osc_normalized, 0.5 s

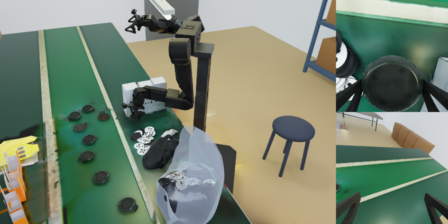R 581 -202 530, 96 0 -29, 9 -95 30, 99. L 405 224 66, 14 14 -98, 66 -75 -2, 88. Base. Camera -200 1735 1205, 20 -80 -56, -97 -25 0

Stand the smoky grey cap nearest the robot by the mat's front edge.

[0.000, 0.000, 0.000, 0.000, 0.000, 0.000, -0.98, -0.338, -0.299, -0.009, -0.008, -0.007, -0.178, -0.56, 0.000, 0.000, 0.000]
